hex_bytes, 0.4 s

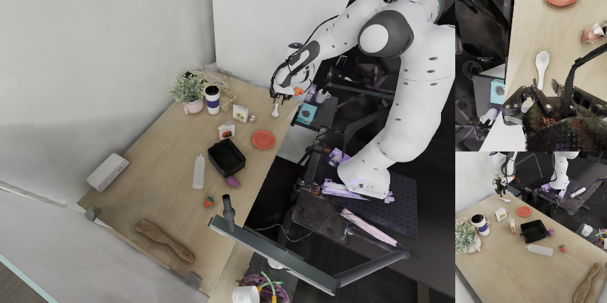R 310 815 867, 0 100 -1, -97 0 25, 44. Camera 887, 0 85 53, 100 0 0

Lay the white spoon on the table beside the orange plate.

7ED8289D38008008007C8
